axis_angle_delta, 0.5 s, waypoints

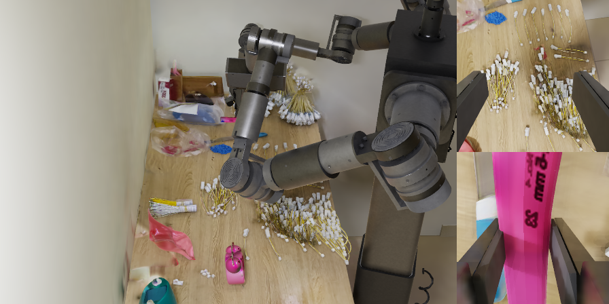R 579 -452 61, 8 6 -100, 50 -87 -2, 22. L 411 -40 424, 9 -57 -82, -99 -16 0, 47. Camera 37 1524 1361, 23 -78 -58, -96 -28 0

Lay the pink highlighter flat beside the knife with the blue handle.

right position: 0.3 -0.8 -0.5; rotation: -0.54 -0.03 -0.84 1.9; gripper: 1.1
left position: 0.0 0.0 0.0; gripper: 4.8
